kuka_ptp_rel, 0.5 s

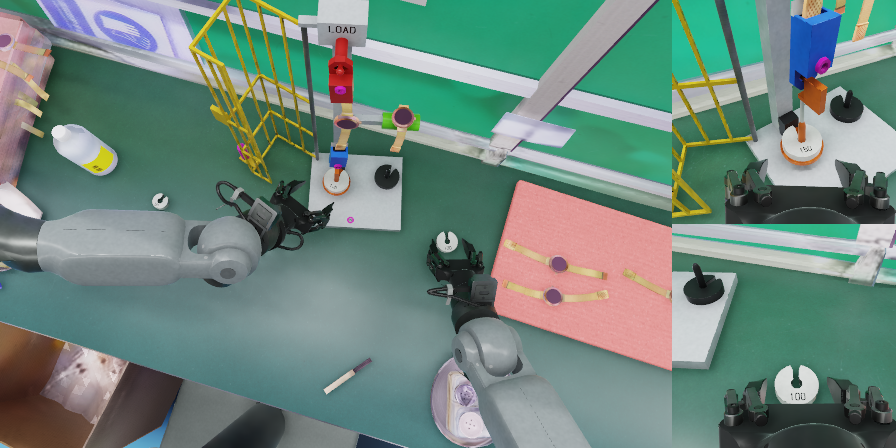R joints -22 21 -47 95 78 -11 13, 552 -309 17, 67 21 -71, 30 -95 0, 64. L joints -3 -59 65 -98 -97 18 -52, 555 -22 93, 66 -26 -70, -37 -93 -1, 73. Camera 295 -137 997, 23 7 -97, 28 -96 0

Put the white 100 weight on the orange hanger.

R: PTP_REL {A1 0.03, A2 -0.02, A3 0.00, A4 0.02, A5 0.08, A6 -0.10, A7 0.10}
R: GRIP(64.8)
L: PTP_REL {A1 0.24, A2 1.66, A3 -0.05, A4 -3.15, A5 -0.11, A6 -0.15, A7 -1.56}
L: GRIP(73.7)
